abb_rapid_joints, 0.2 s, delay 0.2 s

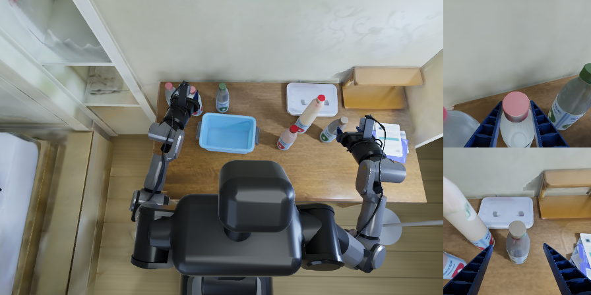R joints 10 -42 -36 -120 124 -65 84, 398 -464 238, 78 0 -62, 0 -100 0, 73. L joints -21 20 -5 -100 -158 -42 -91, 581 174 200, 90 -24 -37, -26 -97 0, 37. Camera -12 35 1261, 30 1 -95, 1 -100 0
T_ROB_R: MoveAbsJ [9.8,-42.3,-36.5,-120.3,123.6,-65.2,84.3], vmax, fine, tool0;
T_ROB_R: g_MoveTo 72.9;
T_ROB_L: MoveAbsJ [-21.4,19.7,-5.3,-100.5,-158.4,-42.2,-90.6], vmax, fine, tool0;
T_ROB_L: g_MoveTo 37.0;

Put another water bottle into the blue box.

T_ROB_R: g_MoveTo 72.4;
T_ROB_L: MoveAbsJ [-26.3,28.4,-3.8,-107.0,-147.7,-51.2,-91.3], vmax, fine, tool0;
T_ROB_L: g_MoveTo 0.0;
